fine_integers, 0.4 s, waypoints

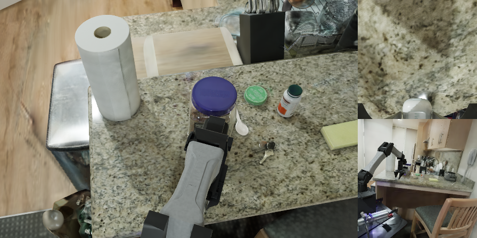R 405 118 21, 5 2 -100, 28 -96 0, 49. Camera 144 6 817, 47 30 -83, 55 -83 1
40510,11822,2055,-31013,-4403,-820,4898

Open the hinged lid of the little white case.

40362,11786,2419,-31061,-4425,-839,4992
